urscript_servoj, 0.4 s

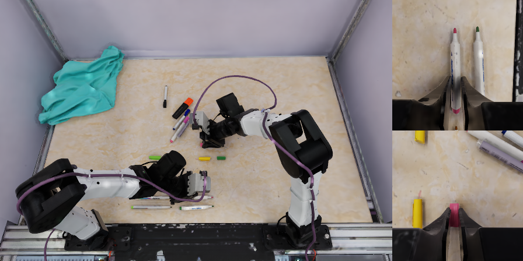R joints 29 111 63 -12 -41 -50, 322 -27 22, 1 76 -65, 100 -2 -1, 11. L joints -56 85 31 3 23 26, 130 14 21, -1 -69 -72, -100 1 2, 12. Camera -156 -26 969, 49 2 -87, 0 -100 -3
servoj([0.4997, 1.9453, 1.1030, -0.2098, -0.7080, -0.8712]) # right
rq_move(222) # right
servoj([-0.9748, 1.4922, 0.5405, 0.0529, 0.3991, 0.4518]) # left
rq_move(220) # left

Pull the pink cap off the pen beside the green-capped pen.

servoj([0.5033, 1.9453, 1.0920, -0.2098, -0.7080, -0.8677]) # right
rq_move(255) # right
servoj([-0.9772, 1.4922, 0.5402, 0.0645, 0.3939, 0.4476]) # left
rq_move(255) # left
